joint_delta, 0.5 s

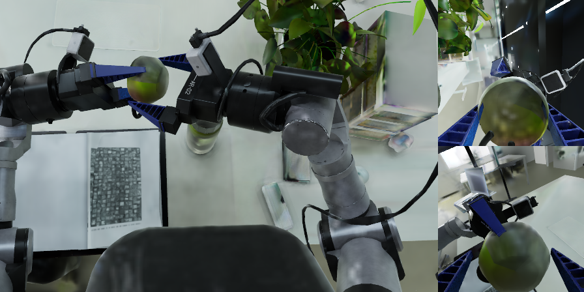R joints -33 -30 11 -118 -77 62 -103, 408 42 362, 33 91 -25, 89 -39 -25, 103. L joints -30 20 6 -75 121 83 87, 413 41 360, 15 -96 24, -6 24 97, 79. Camera 145 -4 933, 25 -13 -96, -4 -99 12

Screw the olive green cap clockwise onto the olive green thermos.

R497505505505505498500445 L500500500500500500500487
